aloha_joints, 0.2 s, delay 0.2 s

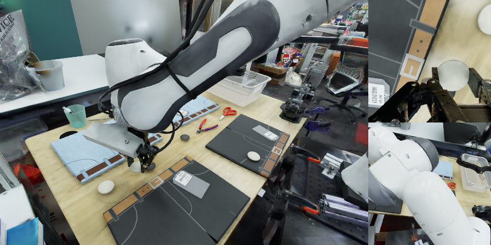R joints 50 48 -23 -89 24 133 96, 601 359 66, -1 1 -100, 99 15 -1, 43. Camera 308 608 481, 42 -71 -56, -83 -55 7
[0.870, 0.845, -0.405, -1.548, 0.426, 2.320, 1.679, 0.49]

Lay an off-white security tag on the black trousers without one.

[0.991, 0.587, -0.435, -1.995, 0.404, 2.518, 1.604, 0.03]
